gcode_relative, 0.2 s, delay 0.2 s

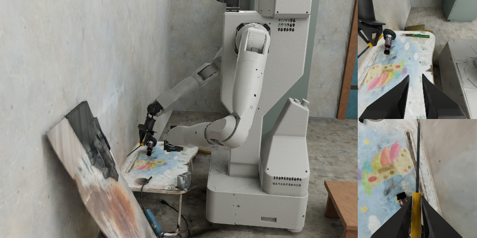R 588 -86 77, 25 43 -86, 96 -24 16, 21. L 373 61 128, 7 -79 -61, -100 -9 0, 29. Camera 94 1791 935, 14 -93 -34, -99 -15 0

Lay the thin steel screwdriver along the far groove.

T1 G91 G1 X5.6 Y3.9 Z-7.5 A-0.3 B0.0 C2.8 S0.0
T2 G91 G1 X0.1 Y-0.6 Z0.2 A0.0 B0.0 C0.0 S29.9
